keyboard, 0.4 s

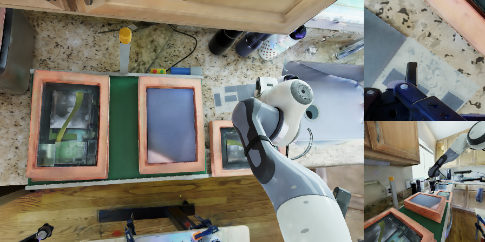R 447 848 155, 3 100 0, -72 2 -69, 73. Camera 934, 24 96 13, 97 -24 0

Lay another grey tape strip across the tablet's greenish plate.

> a3 w45 e16
